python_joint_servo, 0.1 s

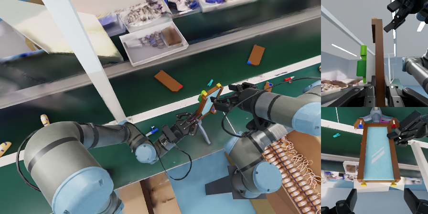R joints 28 -26 -117 -120 39 261, 273 -176 439, 63 43 -65, -57 82 1, 87. L joints -134 -100 -141 -95 -81 175, 268 -124 267, 52 -74 42, -82 -57 1, 18. Camera -80 39 1008, 46 1 -89, -1 -100 -2
right.servo_j([0.497, -0.460, -2.041, -2.099, 0.684, 4.561])
right.gripper.move(0.087)
left.servo_j([-2.345, -1.753, -2.453, -1.659, -1.413, 3.052])
left.gripper.move(0.018)

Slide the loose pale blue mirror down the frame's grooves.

right.servo_j([0.460, -0.475, -2.043, -2.053, 0.694, 4.518])
right.gripper.move(0.088)
left.gripper.move(0.000)
